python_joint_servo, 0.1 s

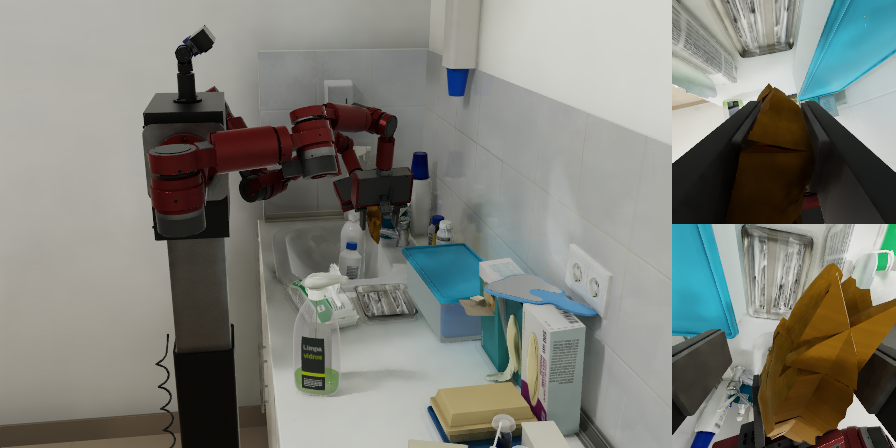R joints 2 106 155 33 123 -70 -54, 480 -87 241, -2 21 -98, -99 -12 -1, 78. L joints -120 -116 123 -87 -29 78 -131, 482 -19 227, 19 -81 -55, 97 5 25, 23. Camera 138 -1767 859, 13 93 -34, 99 -13 0
right.servo_j([0.033, 1.852, 2.702, 0.569, 2.142, -1.229, -0.939])
right.gripper.move(0.078)
left.servo_j([-2.094, -2.022, 2.148, -1.525, -0.498, 1.363, -2.294])
left.gripper.move(0.023)

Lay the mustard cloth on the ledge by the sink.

right.servo_j([0.046, 1.849, 2.708, 0.569, 2.146, -1.242, -0.941])
left.gripper.move(0.000)
